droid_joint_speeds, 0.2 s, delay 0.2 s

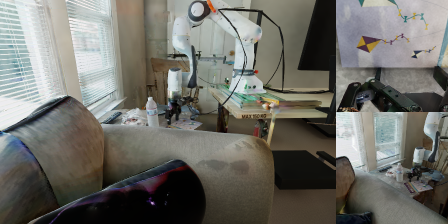R joints -10 54 5 -124 -77 176 107, 440 62 2, 3 2 -100, 59 81 3, 88. Camera 491 1132 469, -2 -94 -34, -100 2 0

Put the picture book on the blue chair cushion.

[0.16, -0.03, -0.11, -0.03, -0.18, 0.08, 0.32, 0.00]
